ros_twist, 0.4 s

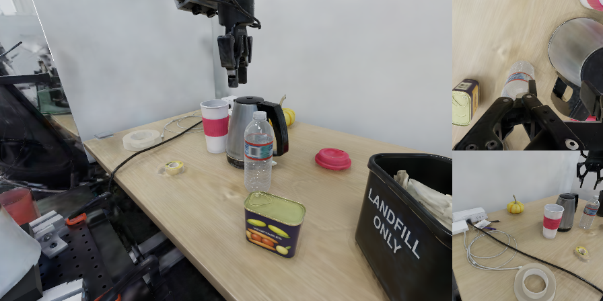R 508 -32 247, -1 -3 -100, 92 40 -2, 54. Camera 133 -412 336, 59 68 -45, 74 -67 -3

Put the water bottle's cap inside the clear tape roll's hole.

twist: {linear: {x: -0.023, y: -0.087, z: -0.005}, angular: {x: -0.01, y: -0.01, z: -0.57}}
gripper: {position: 0.054}
